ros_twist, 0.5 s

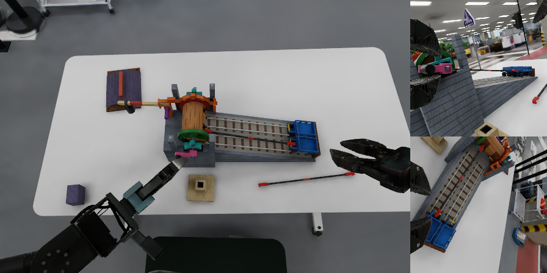R 385 -295 221, 56 53 -64, 54 -82 -20, 35. L 364 82 177, 71 -67 -22, 1 32 -95, 30. Camera 146 -4 860, 39 4 -92, 2 -100 -4

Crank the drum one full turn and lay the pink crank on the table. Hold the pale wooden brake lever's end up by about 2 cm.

right_twist: {linear: {x: -0.020, y: 0.122, z: -0.001}, angular: {x: 0.25, y: 0.17, z: -0.03}}
right_gripper: {position: 0.034}
left_twist: {linear: {x: -0.041, y: 0.038, z: 0.012}, angular: {x: 0.00, y: 0.00, z: 0.00}}
left_gripper: {position: 0.030}
